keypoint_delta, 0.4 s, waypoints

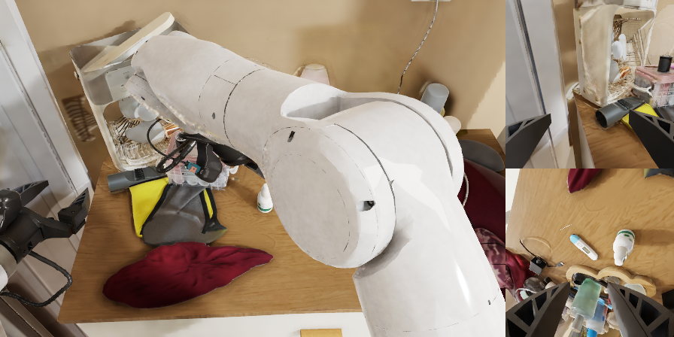R 34 517 433, 53 85 5, -61 34 72, 39. L -336 560 422, 22 28 94, 97 1 -23, 90. Camera 661, 1 76 65, 100 -1 0

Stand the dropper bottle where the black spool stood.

done
